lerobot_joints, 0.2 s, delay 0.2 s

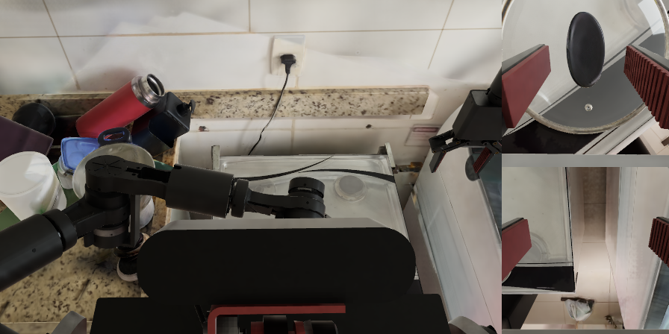R joints -69 62 126 -110 44 141 16, 456 -427 161, 3 3 -100, -2 -100 -3, 86. L joints 11 107 -14 -62 -57 76 -59, 337 -130 7, 19 -16 -97, -68 -73 -1, 59. Camera -152 12 941, 63 1 -78, -1 -100 -2
{"right_j1.pos": -68.5, "right_j2.pos": 61.6, "right_j3.pos": 126.3, "right_j4.pos": -110.5, "right_j5.pos": 43.7, "right_j6.pos": 141.1, "right_j7.pos": 15.9, "right_grip.pos": 100, "left_j1.pos": 11.1, "left_j2.pos": 106.8, "left_j3.pos": -14.1, "left_j4.pos": -62.1, "left_j5.pos": -57.2, "left_j6.pos": 76.3, "left_j7.pos": -59.0, "left_grip.pos": 69}

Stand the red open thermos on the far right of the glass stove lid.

{"right_j1.pos": -68.5, "right_j2.pos": 61.6, "right_j3.pos": 126.3, "right_j4.pos": -110.5, "right_j5.pos": 43.7, "right_j6.pos": 141.1, "right_j7.pos": 15.9, "right_grip.pos": 100, "left_j1.pos": 5.2, "left_j2.pos": 97.6, "left_j3.pos": -16.3, "left_j4.pos": -75.1, "left_j5.pos": -61.6, "left_j6.pos": 83.8, "left_j7.pos": -60.0, "left_grip.pos": 100}
